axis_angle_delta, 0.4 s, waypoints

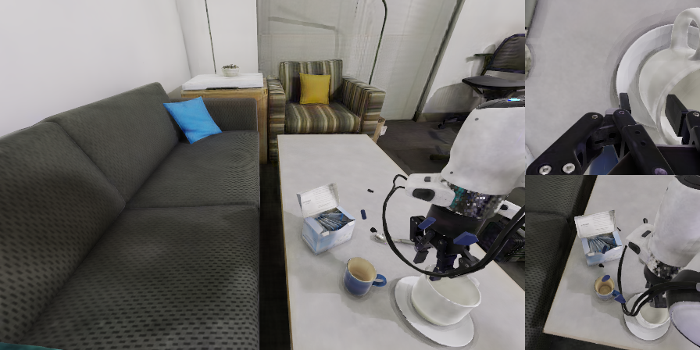R 492 72 87, -8 0 -100, -100 3 8, 40. Camera 282 464 511, 83 -13 -55, -17 -99 -2

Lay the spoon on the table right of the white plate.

position: -0.5 -0.3 5.2; rotation: -0.01 0.27 -0.96 0.4; gripper: 4.0
